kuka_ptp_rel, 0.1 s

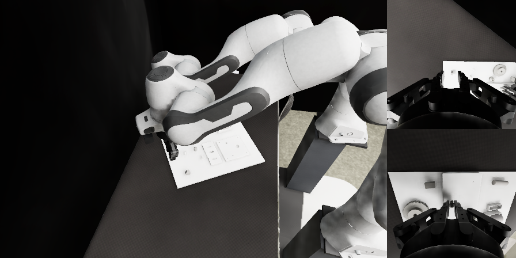R joints 25 54 -17 -71 14 108 18, 667 -83 52, -24 -6 -97, -80 -55 23, 11. L joints -15 20 11 -108 -4 127 -82, 621 207 186, -1 0 -100, 58 -81 -1, 32. Camera 407 676 890, 18 -63 -75, -96 -27 0

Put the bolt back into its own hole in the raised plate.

R: PTP_REL {A1 0.31, A2 -1.81, A3 0.25, A4 -3.80, A5 0.21, A6 4.38, A7 -0.40}
R: GRIP(0.0)
L: GRIP(32.2)
